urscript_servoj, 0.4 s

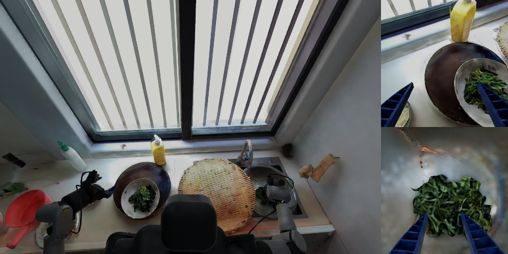R joints -15 -57 2 -69 -53 59 -97, 405 -566 168, 38 -15 -91, -10 -99 12, 53. L joints 19 52 57 -124 -87 -77 -66, 341 412 468, 76 -31 -58, -38 -92 0, 102. Camera -91 -27 1367, 69 -1 -73, 0 -100 1
servoj([-0.2630, -0.9915, 0.0334, -1.1968, -0.9196, 1.0338, -1.6871]) # right
rq_move(123) # right
servoj([0.3319, 0.8990, 0.9908, -2.1562, -1.5188, -1.3399, -1.1486]) # left
rq_move(0) # left

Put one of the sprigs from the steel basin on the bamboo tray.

servoj([-0.3553, -0.9884, 0.1072, -1.0353, -1.0292, 0.9906, -2.1146]) # right
rq_move(126) # right
